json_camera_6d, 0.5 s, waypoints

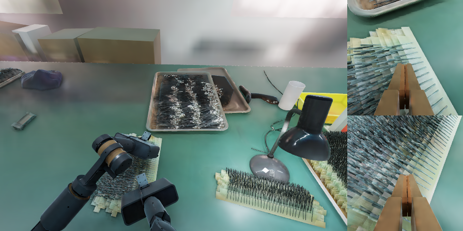R -102 240 554, -31 12 94, 90 -28 33, 0. L -100 130 683, 29 21 93, 89 28 -34, 0. Base. Camera 573, 1 -77 -64
{"right": {"position": [-0.102, 0.240, 0.554], "rotation": [-0.300, -0.954, 0.021, 0.902, -0.276, 0.331], "gripper": 0.000}, "left": {"position": [-0.100, 0.130, 0.683], "rotation": [0.338, -0.936, 0.104, 0.895, 0.285, -0.343], "gripper": 0.000}, "base": [0.000, 0.000, 0.000]}

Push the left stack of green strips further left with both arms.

{"right": {"position": [-0.118, 0.241, 0.551], "rotation": [-0.301, -0.953, 0.026, 0.901, -0.275, 0.334], "gripper": 0.000}, "left": {"position": [-0.117, 0.130, 0.680], "rotation": [0.337, -0.935, 0.107, 0.896, 0.284, -0.341], "gripper": 0.000}, "base": [0.000, 0.000, 0.000]}
